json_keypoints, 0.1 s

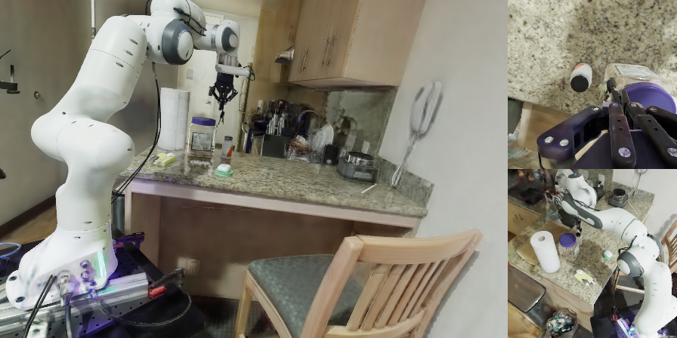R 631 258 241, 2 0 -100, -87 49 -2, 4. Camera -200 -662 349, 74 60 -29, 66 -74 16
{"arm": {"points": [628.4, 257.7, 361.3, 641.5, 251.8, 241.5, 620.5, 263.6, 241.1]}}

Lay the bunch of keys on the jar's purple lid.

{"arm": {"points": [621.4, 303.9, 348.7, 629.1, 297.5, 228.7, 613.5, 310.2, 228.7]}}
